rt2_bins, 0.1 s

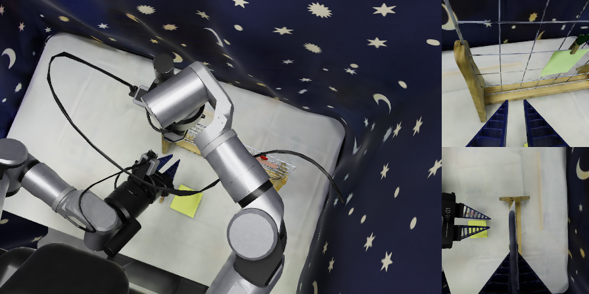R 436 -26 318, 0 17 -99, 100 -8 -2, 7. L 360 -12 159, 80 -28 -53, -26 -96 13, 23. Camera 270 -193 1283, 14 6 -99, 34 -94 -1

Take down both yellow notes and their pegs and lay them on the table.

0 128 128 128 128 128 128 255 133 128 143 125 103 131 201
